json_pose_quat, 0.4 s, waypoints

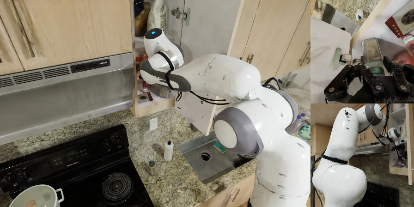R 711 38 734, 31 -30 -90, 74 68 3, 49. Camera -85 388 1282, 74 -28 -61, -34 -94 1
{"arm": {"position": [0.711, 0.038, 0.734], "rotation": [0.209, 0.394, 0.892, -0.078], "gripper": 0.049}}

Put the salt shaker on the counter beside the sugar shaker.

{"arm": {"position": [0.706, 0.039, 0.748], "rotation": [0.208, 0.393, 0.892, -0.080], "gripper": 0.009}}
